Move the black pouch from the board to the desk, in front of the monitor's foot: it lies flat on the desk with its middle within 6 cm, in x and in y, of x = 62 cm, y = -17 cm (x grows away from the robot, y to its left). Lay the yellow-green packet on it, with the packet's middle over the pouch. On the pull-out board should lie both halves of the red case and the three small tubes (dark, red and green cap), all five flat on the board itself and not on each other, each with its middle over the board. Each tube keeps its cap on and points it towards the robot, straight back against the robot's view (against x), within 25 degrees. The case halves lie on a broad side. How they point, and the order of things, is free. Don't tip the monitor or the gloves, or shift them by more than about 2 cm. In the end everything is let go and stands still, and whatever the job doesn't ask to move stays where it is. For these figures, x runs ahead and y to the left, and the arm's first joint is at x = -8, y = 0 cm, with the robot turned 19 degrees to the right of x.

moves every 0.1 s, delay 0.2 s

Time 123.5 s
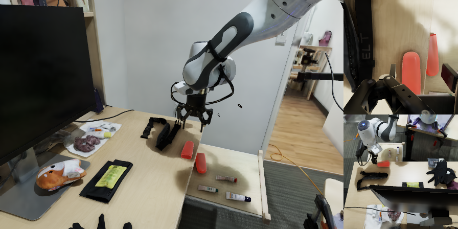C527 R529613437500600500597500474068e584481356

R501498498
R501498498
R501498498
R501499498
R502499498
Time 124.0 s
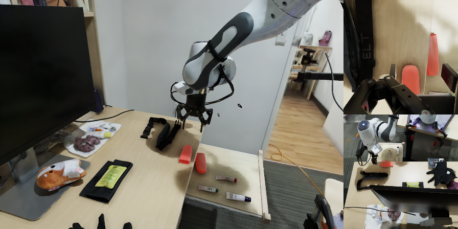C527 R529613437500600500597500474068e584481356

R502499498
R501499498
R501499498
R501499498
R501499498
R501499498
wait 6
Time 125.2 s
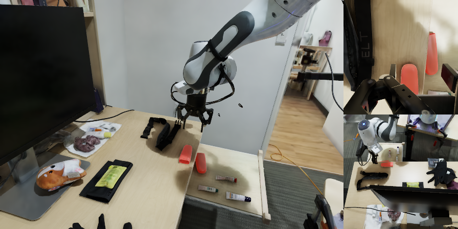C527 R529613436500600500597500474068e584480356

R498501496
R496502491
R491505476500499500500
R486507464
R483514456501498500500
R482520452
R487529463502499499500
R492536476
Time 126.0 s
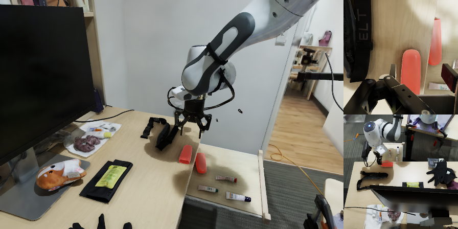C527 R526616426499600498598500478068e583478354

R498533491
R500532502502502500500
R499526507502503500500
R497521508503503500500
R496514509503502500500
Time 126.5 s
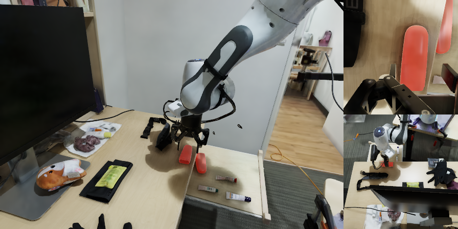C527 R524625416500600498598500480068e580479353

R495510510503502499500
R495508509502502499500
R495508509502502499500
R495508509502503499500
R495508509502503499500
R494507509502502499500
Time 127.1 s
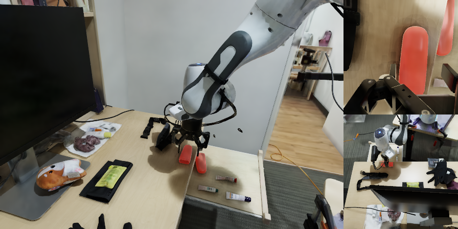C527 R524628416500600498598500480068e579481354

R495506507
R496504505
R499502503
hold
hold
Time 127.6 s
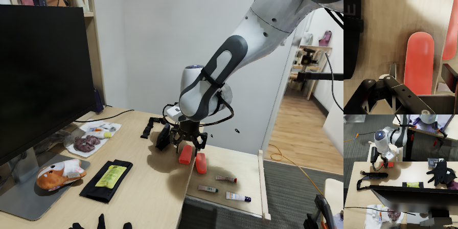C527 R523630418501600500598499478068e577483355

R501498499
R500498498
R500498498
R500498498
R500498498
R500498498
R501498498
R501498498
R501498498
R501498498
R501498498
R501498498
R501499498
R501499498
R501499498
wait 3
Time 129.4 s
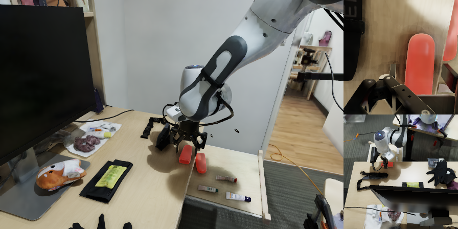C527 R523630418501600500598499478068e577484355

hold
hold
R500501501500500501460
R500501501500500501460
R500501500500500501460
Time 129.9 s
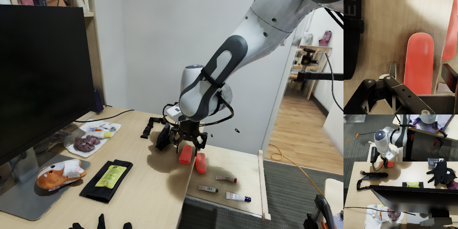C527 R523629418501600500598499478066e577483355

R500501500500500500460
R500501500500500500460
R499500500500500500462
R499500500500500500463
R499501500500500500463
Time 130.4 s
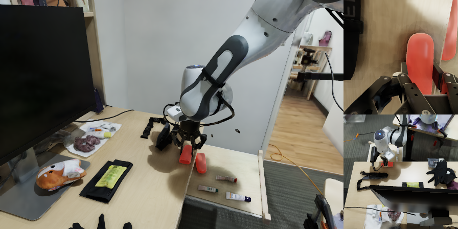C527 R523629418500600500597500478038e578483355

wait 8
R500493500
R500486500
R514474505
R530464510
R556466516
R578471520
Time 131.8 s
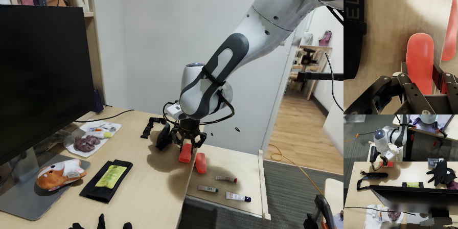C527 R523627419500600501597501478038e579482355

R589488520
R591501519497499500490
R575527514
R558547512
R532560507
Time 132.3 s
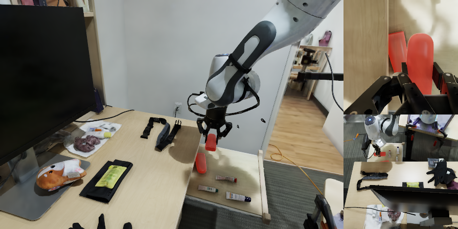C527 R551622429501600501597499477038e591477356

R514567505
R502557506
R497546510
R498531512
R499520513
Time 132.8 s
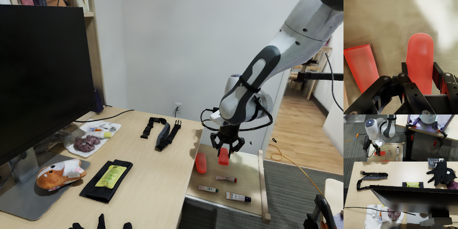C527 R563640429499600499597500477038e596486363

R500512512
R501507512
R501505510
R502504509
R502505508
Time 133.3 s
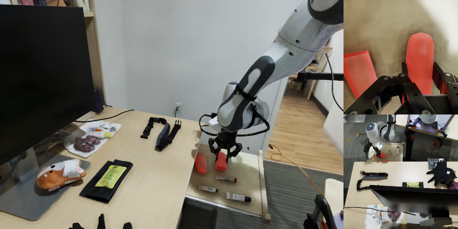C527 R563645429499600499597501477038e595491365

R502505508
R502505507
R501504505
R501502502
hold
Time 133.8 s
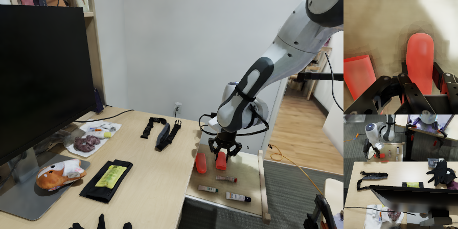C527 R563646431500600500598500478038e594492366

hold
R500498499
R501498498
R501498498
R501499498
R501498498
R500498499
R500498499
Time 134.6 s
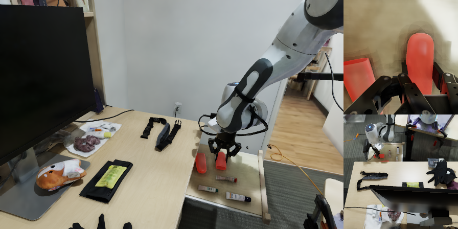C527 R563647432500600500598500478038e594493366

R500498499
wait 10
R500500499500500500523
R500500499500500500523
R500500499500500500523
R500500499500500500516
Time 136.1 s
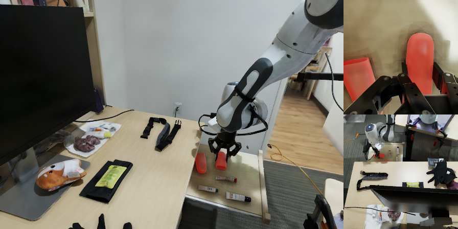C527 R563647432500600500598500478041e594493366

R500500499500500500507
hold
hold
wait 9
R500493500500500500528
R500487500500501500528
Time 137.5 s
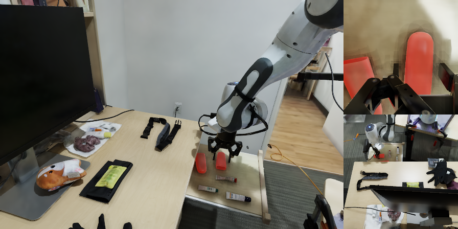C527 R563647432500600500598500478060e594493366

R500467500500501500524
R500450499500501500516
R500429497499501500507
R501414495
R502412494
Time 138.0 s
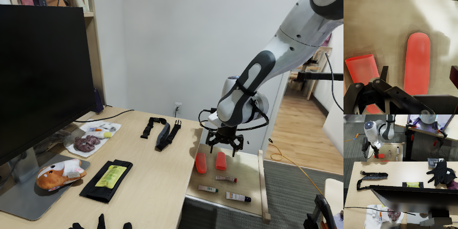C527 R563639433501600501598500479088e595487363

R503416492
R503433491
R502449491
R501469492498500502500
R500483494498500503500
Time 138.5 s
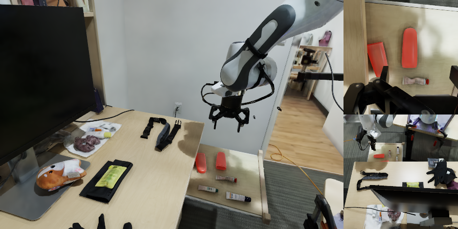C527 R563609434502600501598498478087e598469352

R499493496498500503500
R498498498498500503500
R498500499498500503500
R497499500499500503500
R497499500499500503500
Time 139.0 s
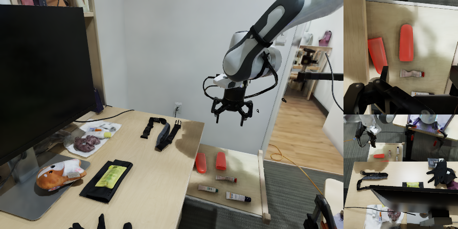C527 R564603432503600501598497478087e599464347

R497499501499500503500
R498499501
R499499501
R499499501
hold
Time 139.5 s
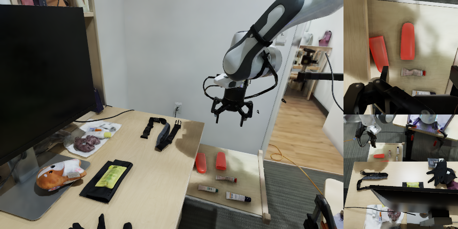C527 R563603431501600500598499478087e600464347

hold
hold
hold
hold
hold
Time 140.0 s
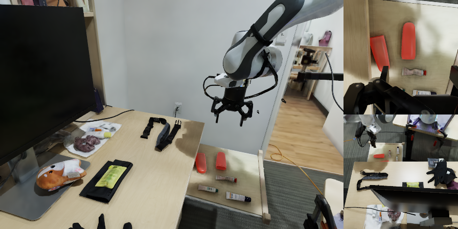C527 R563602431500600500598500478087e600464347

hold
hold
hold
hold
hold
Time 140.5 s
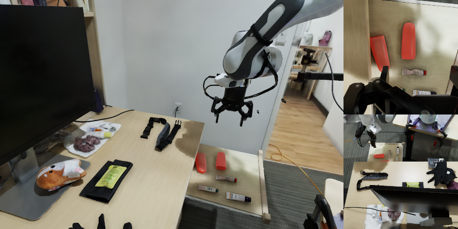C527 R563602431500600500598500478087e600464347

hold
hold
hold
hold
hold
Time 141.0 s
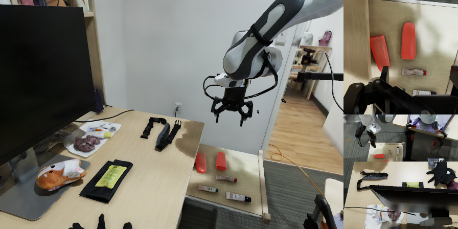C527 R563602431500600500598500478087e600464347

done
